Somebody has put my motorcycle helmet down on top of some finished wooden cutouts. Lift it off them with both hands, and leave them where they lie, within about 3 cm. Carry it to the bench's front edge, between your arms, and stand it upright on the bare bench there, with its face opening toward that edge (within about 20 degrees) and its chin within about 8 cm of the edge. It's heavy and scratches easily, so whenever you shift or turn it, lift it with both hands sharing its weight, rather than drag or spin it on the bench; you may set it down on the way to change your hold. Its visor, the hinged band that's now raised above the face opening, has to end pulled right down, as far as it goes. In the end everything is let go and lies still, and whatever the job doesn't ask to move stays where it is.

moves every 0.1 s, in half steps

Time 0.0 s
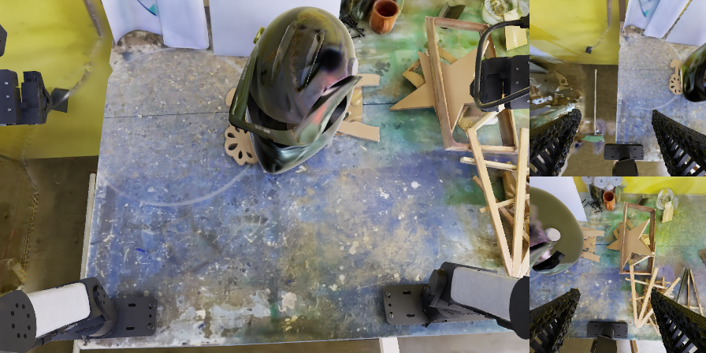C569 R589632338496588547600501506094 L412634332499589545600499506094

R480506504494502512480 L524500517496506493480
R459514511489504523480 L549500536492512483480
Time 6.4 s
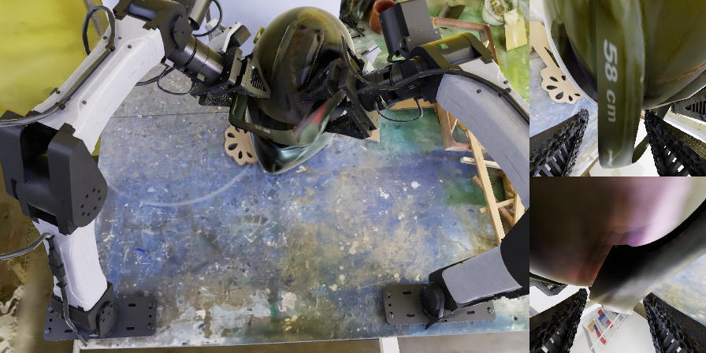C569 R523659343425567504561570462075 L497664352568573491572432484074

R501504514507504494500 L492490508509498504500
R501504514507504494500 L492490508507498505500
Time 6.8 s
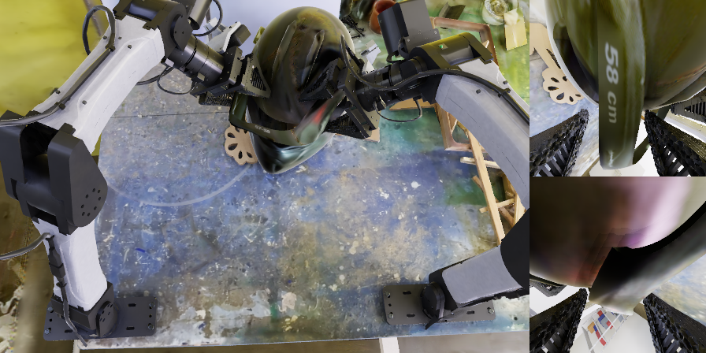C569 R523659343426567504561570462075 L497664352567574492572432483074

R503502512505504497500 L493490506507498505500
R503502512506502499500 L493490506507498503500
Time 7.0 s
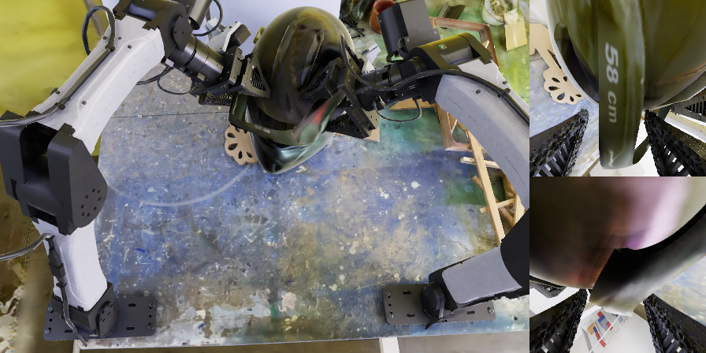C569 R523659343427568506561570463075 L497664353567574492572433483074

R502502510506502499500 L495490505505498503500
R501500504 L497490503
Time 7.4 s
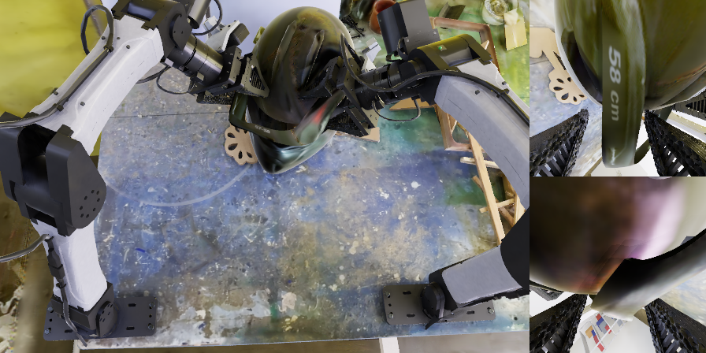C569 R523660345427568508561570464075 L496664353565576494574435482074

L500490500
L502492498
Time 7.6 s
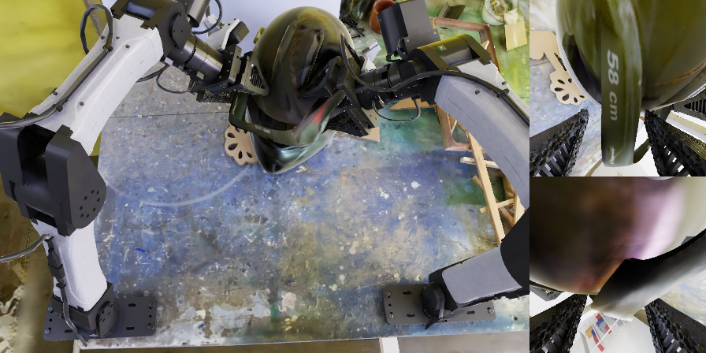C569 R523660345427568508561570464075 L496663354565576495574435482074

L501494496
L501496496
L501496496
L501496496
L503496495
L503498495
L503498495
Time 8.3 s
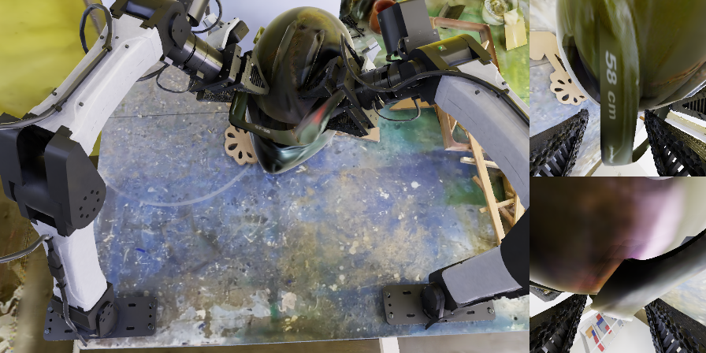C569 R523660345427568508561570463075 L496663354565576495574435482074

L501498496
L501498496
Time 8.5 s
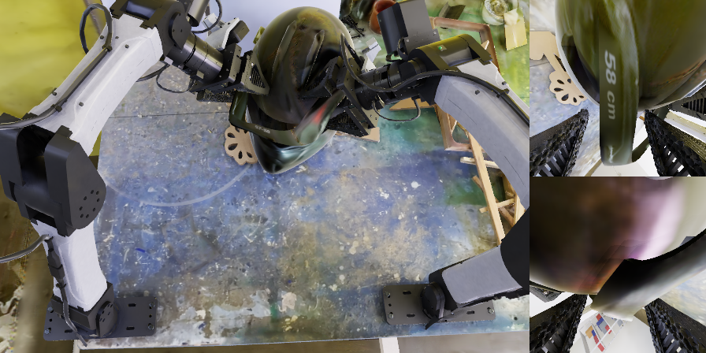C569 R523660345427568508561570463075 L496663354566575495574435482074

hold
hold
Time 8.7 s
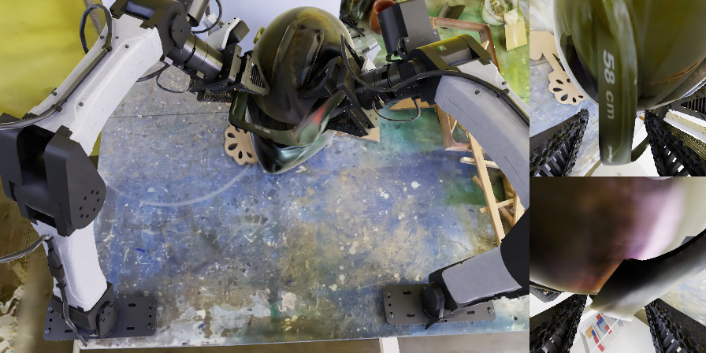C569 R523660345427568508561570463075 L497662353566575495573434482074

hold
R500498498500500500460 L500500500500500500460
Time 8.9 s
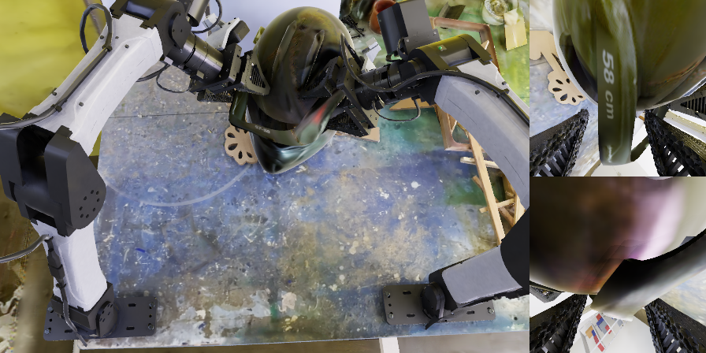C569 R523660345427568508561570463065 L497662353566575495573434482065

R500498498500500500460 L500500500500500500460
R500498498500500500460 L500500500500500500460
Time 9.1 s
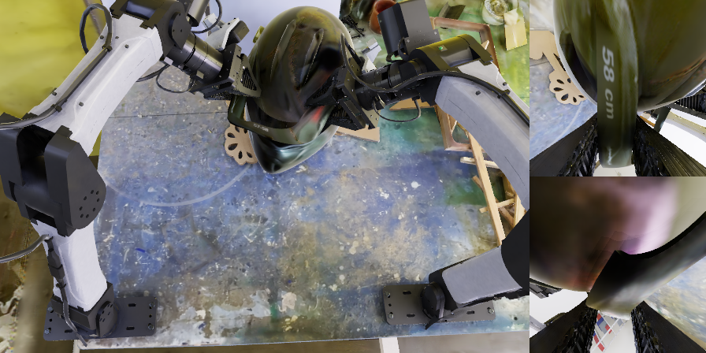C569 R523660344427568507561570463040 L496663353565575495574435482035

R500500502500500500461 L502500500500502498464
R500500502500500500462 L502498500500502498467
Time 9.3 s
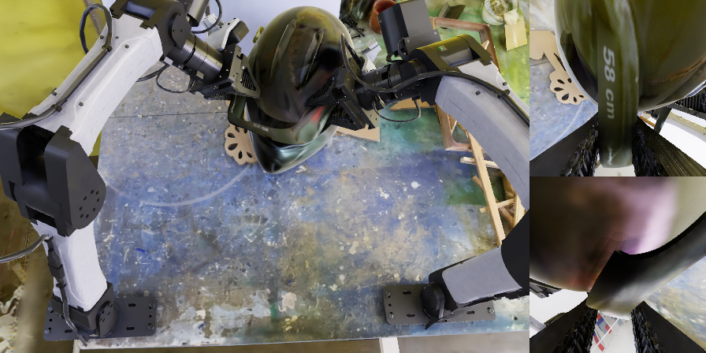C569 R523660344427568507561570463040 L496663353565576495574435482034

R500500502500500500462 L502498500502502498467
L504498499502502498467
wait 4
R502482510512498499490 L500478508513504495490
R502466518525496501490 L499456521526506490490
R503438524535496500490 L498426529538508487490
R504412528543494500490 L498394535550510485490
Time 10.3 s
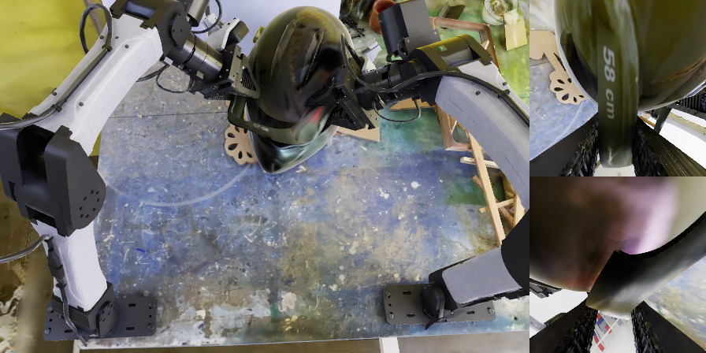C569 R523660344427568507561570463040 L496663353565576495574435482034

R504392526543494500490 L497376533550510485490
R504374526545494500490 L499358533552510484490
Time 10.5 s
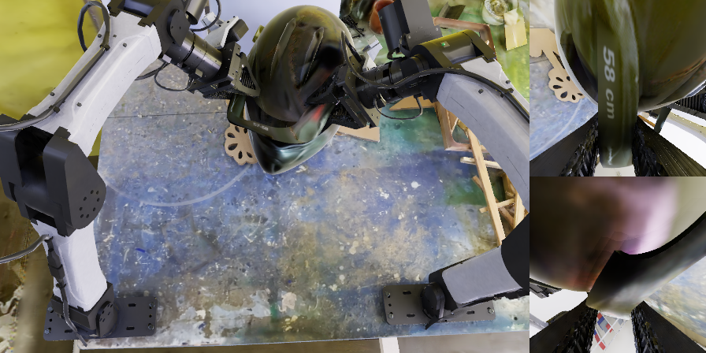C569 R523656344427568507562569463040 L496659353566575495574435483034

R503382514546490502490 L499364521552508486490
R502400502545488500490 L499384506550506487490
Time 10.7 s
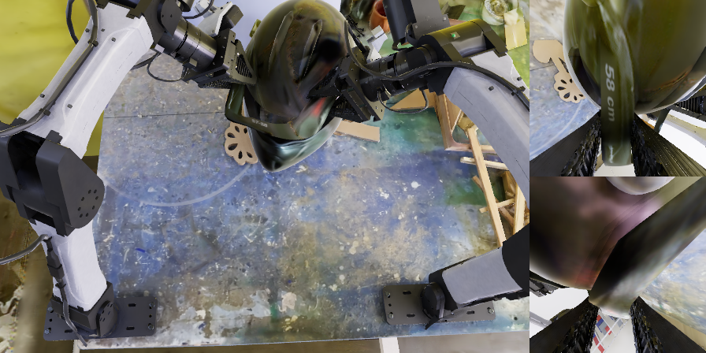C569 R523652344428569509562569464039 L494654354566575498574435484034

R499416478542482503490 L504402464544506486490
R499422459539480501490 L504406446546504487490
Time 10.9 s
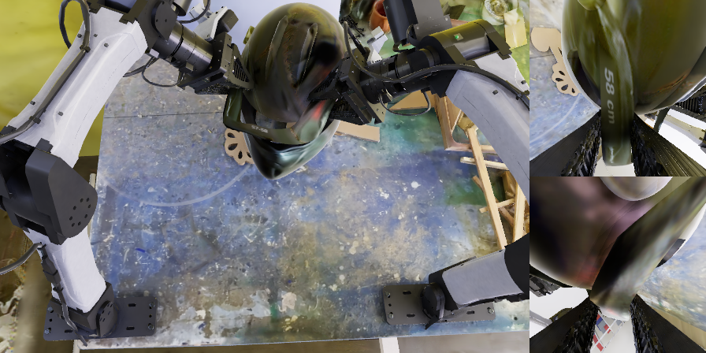C569 R523650340428569506563569465039 L493653349566575498575435489034

R500424465540482503490 L509408457553506488490
R502434463542480505490 L514412462557506487490
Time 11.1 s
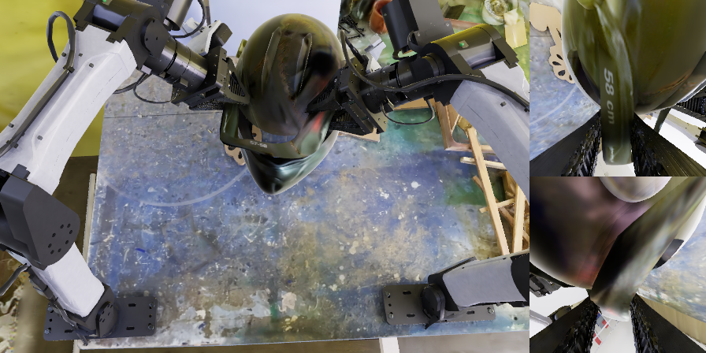C569 R522648334428570503565569467039 L492651342565576499576435493034

R503450467542480505490 L516428463559504487490
R501462459540478503490 L515440456557504487490
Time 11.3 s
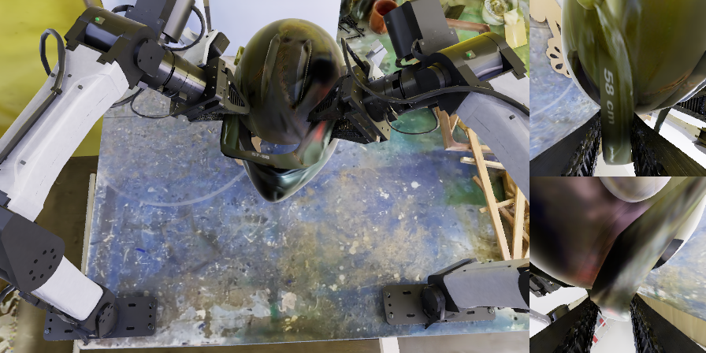C569 R522647331428570503566569469039 L492650338565576501576435494034

R499462478538482506490 L514440478555508488490
R499462478538482506490 L514440478555506490490
